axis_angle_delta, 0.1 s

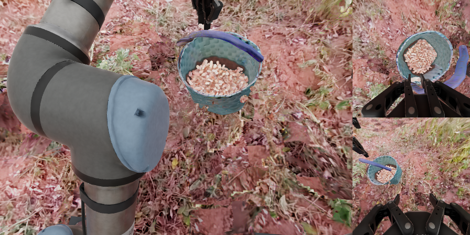R 373 -360 485, 51 2 -86, 2 -100 -1, 88. L 649 -25 384, -8 -5 -100, -83 -55 10, 31. Camera 75 6 813, 47 6 -88, 8 -100 -3

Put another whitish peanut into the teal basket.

left position: 0.3 -3.5 -11.8; rotation: 0.54 0.47 0.70 0.7; gripper: 3.0
